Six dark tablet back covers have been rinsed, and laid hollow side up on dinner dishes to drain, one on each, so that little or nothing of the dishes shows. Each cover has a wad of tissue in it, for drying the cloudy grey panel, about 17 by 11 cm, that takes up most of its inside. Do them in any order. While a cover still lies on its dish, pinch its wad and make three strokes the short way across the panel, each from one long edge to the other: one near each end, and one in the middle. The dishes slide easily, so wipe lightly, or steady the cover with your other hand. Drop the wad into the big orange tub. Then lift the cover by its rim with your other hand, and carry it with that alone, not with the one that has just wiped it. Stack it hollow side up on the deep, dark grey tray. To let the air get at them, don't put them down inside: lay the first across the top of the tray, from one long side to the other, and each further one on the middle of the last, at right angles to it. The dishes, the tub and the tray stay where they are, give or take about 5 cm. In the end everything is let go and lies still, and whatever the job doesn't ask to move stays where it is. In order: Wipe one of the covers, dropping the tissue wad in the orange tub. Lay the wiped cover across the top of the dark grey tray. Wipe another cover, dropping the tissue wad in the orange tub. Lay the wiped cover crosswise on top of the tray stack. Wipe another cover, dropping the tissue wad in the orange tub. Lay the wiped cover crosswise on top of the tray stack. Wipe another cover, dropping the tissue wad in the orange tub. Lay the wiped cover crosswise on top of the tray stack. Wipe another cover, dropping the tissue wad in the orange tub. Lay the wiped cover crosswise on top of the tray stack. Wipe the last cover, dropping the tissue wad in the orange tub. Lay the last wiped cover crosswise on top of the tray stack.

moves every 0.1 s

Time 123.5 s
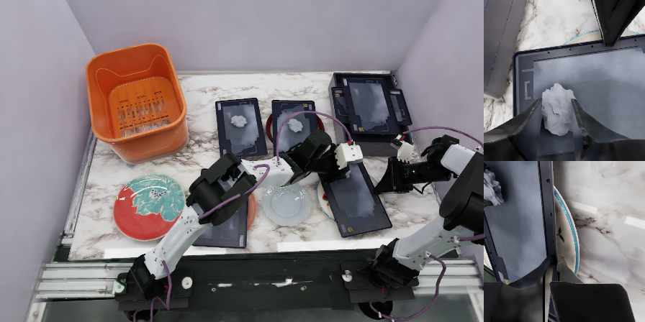C560 R608706345446582521584553511008 L583700354594534501500502400031

L460505485494502506500
L473499487494502506500
L481493487494503506500
L487486489495503505500
L490478489496503503500
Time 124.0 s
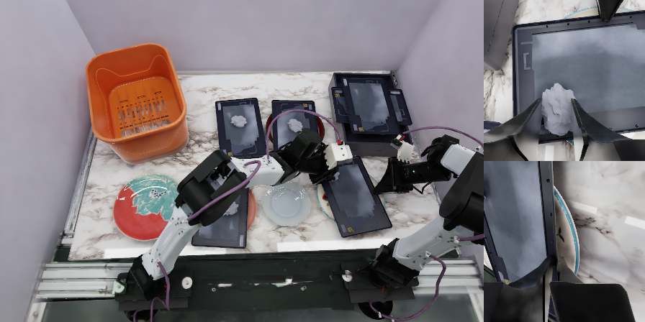C560 R608706345446582521584553511008 L576701352592540500501498400031

L494478491498503501500
L497476493499503499500
L499477494500503498500
L500478494501503497500
L501477495501503497500
